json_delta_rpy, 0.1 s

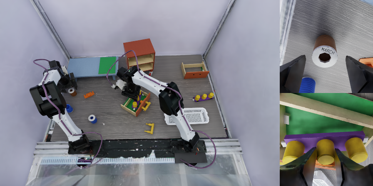R 301 6 83, 3 9 -100, 96 -29 0, 29. L 385 466 63, 32 14 -94, 39 -92 0, 70. Camera -164 -24 929, 51 0 -86, -1 -100 -1

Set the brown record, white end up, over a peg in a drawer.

{"right": {"rotation": {"roll": 0.0, "pitch": 0.2, "yaw": 0.0}, "grip": 0.00}}
